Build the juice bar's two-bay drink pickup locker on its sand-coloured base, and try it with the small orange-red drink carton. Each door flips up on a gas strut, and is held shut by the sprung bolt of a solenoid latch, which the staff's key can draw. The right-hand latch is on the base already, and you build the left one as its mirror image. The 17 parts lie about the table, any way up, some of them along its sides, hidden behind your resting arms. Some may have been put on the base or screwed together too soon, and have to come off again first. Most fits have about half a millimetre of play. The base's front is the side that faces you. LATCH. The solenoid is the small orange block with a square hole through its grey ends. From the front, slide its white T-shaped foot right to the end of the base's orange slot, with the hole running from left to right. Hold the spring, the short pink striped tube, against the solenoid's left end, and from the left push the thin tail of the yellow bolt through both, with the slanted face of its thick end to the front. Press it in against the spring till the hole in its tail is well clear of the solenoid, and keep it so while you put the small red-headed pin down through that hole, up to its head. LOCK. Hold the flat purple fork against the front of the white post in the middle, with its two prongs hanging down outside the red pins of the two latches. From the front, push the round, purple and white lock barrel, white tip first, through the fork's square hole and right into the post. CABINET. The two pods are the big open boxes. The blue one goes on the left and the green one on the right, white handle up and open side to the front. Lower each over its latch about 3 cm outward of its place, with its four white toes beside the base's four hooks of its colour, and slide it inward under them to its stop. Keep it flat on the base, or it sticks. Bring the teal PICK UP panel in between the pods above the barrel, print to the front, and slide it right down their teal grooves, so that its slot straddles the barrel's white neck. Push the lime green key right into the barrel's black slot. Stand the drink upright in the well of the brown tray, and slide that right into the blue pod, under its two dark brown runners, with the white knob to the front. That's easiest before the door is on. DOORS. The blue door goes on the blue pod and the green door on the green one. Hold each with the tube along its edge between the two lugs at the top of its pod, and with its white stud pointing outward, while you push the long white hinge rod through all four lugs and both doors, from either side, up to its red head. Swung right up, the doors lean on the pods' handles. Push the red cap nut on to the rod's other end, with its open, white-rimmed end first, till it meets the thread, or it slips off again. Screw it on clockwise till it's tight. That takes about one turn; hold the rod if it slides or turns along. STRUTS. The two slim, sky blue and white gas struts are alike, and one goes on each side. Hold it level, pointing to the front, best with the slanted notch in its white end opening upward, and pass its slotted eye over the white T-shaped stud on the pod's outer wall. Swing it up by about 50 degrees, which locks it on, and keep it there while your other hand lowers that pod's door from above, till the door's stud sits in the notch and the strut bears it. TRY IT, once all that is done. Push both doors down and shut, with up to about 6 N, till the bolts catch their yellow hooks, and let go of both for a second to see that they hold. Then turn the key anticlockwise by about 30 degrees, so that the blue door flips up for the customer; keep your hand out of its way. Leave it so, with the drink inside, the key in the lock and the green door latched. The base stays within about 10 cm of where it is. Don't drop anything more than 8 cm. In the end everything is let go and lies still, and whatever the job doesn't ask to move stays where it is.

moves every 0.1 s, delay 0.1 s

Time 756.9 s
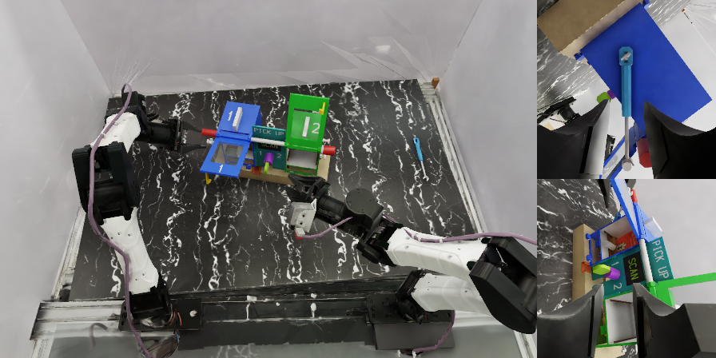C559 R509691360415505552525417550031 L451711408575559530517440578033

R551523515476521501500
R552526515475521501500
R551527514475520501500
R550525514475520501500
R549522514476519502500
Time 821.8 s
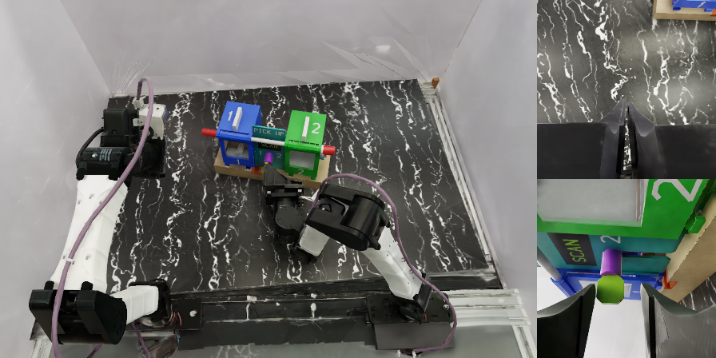C559 R498717385501497600504600503048 L434685369510576564599500484000

R494491503502499504500
R495491502502499503500
R497494502502500503466
R499496501501500502466
R500497500501500502475
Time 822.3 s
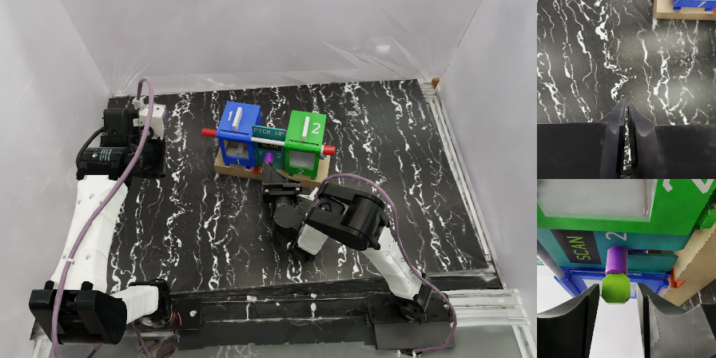C559 R497715386501495600502600505033 L434685369510576564599500484000

R500500500500500500488
R500500500500500500488
R501500500500500500488
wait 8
R501500500499500495490
R501499501498500491490
R501499501497500486490
R501499501496500482490
R501499501495500479490
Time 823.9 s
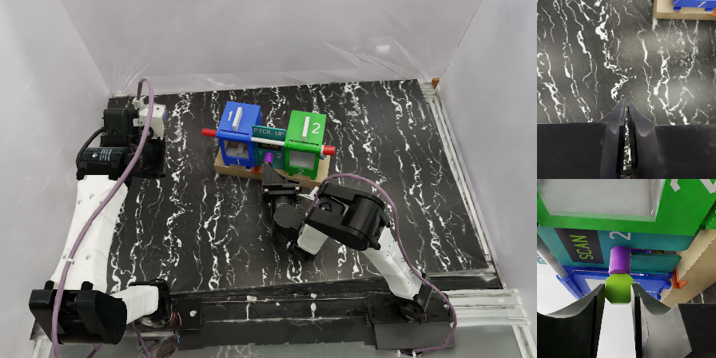C559 R496714386501495600505600505027 L434685369510576564599500484000

R501500501494500478490
R501499501494500477490
R501500501494500477490
R500500500494500476490
R499499499494500477490
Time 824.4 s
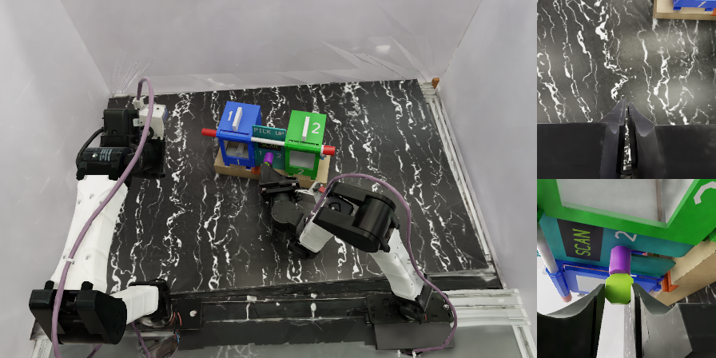C559 R496714386500499600524597501027 L434685369510576564599500484000

R500499499494500476490
R499499499494500477490
R499499499494500477490
R500499499494500476490
R500499499495500481490
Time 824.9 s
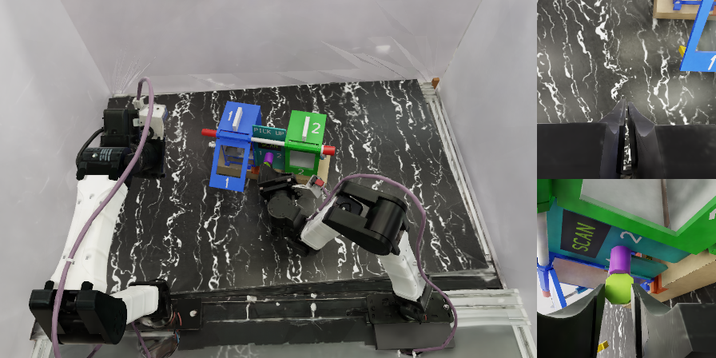C559 R496714386500503600542591497027 L434685369510576564599500484000

R500499499496500485490
R500500499497501488490
R500500499498501490490
R500500499498501490490
R499500499498500491490
